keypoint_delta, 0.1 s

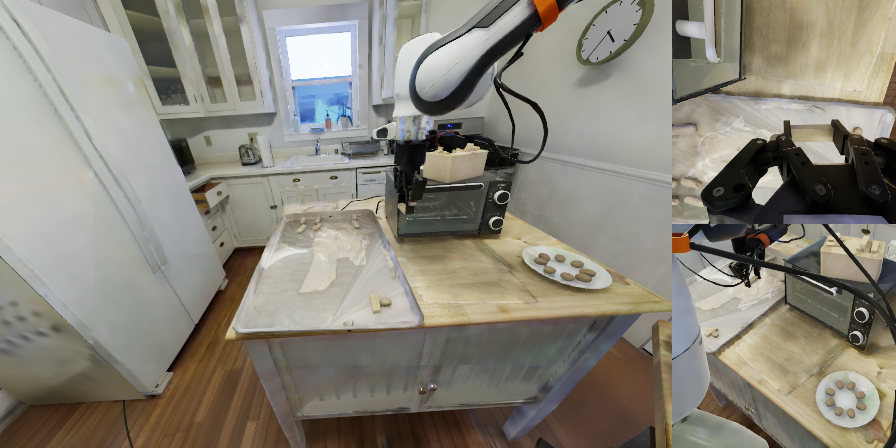R 173 231 516, 0 100 -1, 13 -1 -99, 47. Camera 428, -3 47 88, 100 7 0

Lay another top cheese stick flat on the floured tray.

R470534482506499463494500541
